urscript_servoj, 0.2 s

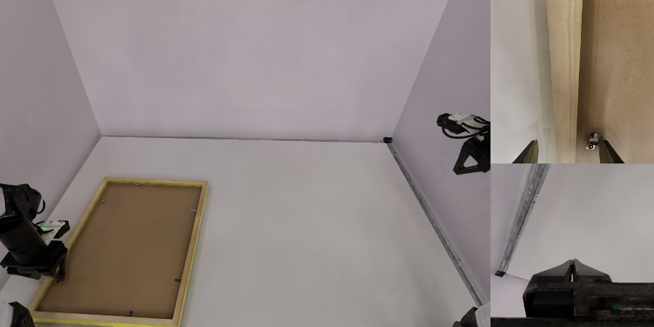R joints -20 95 100 -83 -15 -48, 327 -470 257, 28 17 -95, -50 87 1, 0. L joints 17 83 37 -45 0 19, 186 457 28, -2 -1 -100, -3 -100 1, 52. Camera -168 3 688, 76 0 -65, 1 -100 1
servoj([-0.3577, 1.6548, 1.7452, -1.4481, -0.2664, -0.8403]) # right
rq_move(255) # right
servoj([0.2990, 1.4440, 0.6385, -0.7841, 0.0020, 0.3302]) # left
rq_move(109) # left

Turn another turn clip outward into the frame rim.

servoj([0.2799, 1.4430, 0.6187, -0.7538, -0.0013, 0.3199]) # left
rq_move(105) # left
